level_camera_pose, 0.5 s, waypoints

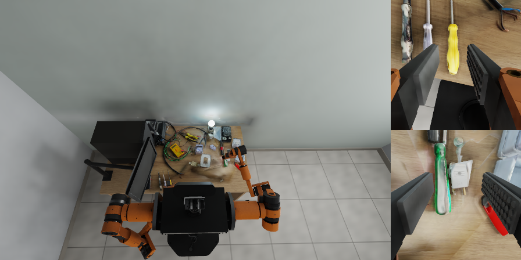R 307 1446 590, 9 96 27, 99 -12 12, 51. L -185 1433 347, -9 91 41, 97 -1 24, 30. Camera 1530, 1 86 52, 100 -1 0
R577861397509596527599488512051 L454858337491591541597499524030

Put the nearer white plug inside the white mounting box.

R580873401502597526599495513052 L453859336490590541597500523032
